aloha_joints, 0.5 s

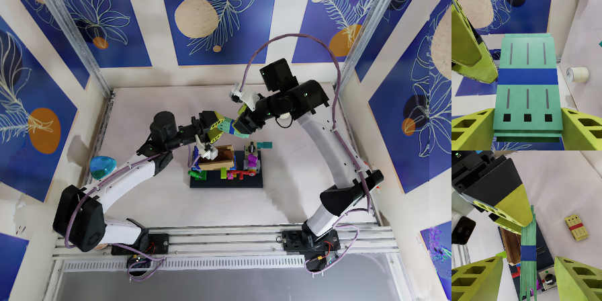R joints 31 94 116 -74 -26 -27, 294 -51 347, 25 66 -71, 92 -38 -4, 45. L joints -31 77 52 21 37 95, 309 4 302, 38 -92 -8, -1 8 -100, 55. Camera -169 -15 949, 51 1 -86, -2 -100 -2
[-0.541, 1.346, 0.900, 0.358, 0.642, 1.666, 0.60, 0.535, 1.638, 2.022, -1.293, -0.457, -0.468, 0.48]

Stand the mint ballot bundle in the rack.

[-0.541, 1.347, 0.900, 0.358, 0.642, 1.666, 0.17, 0.576, 1.633, 1.908, -1.150, -0.424, -0.436, 0.48]
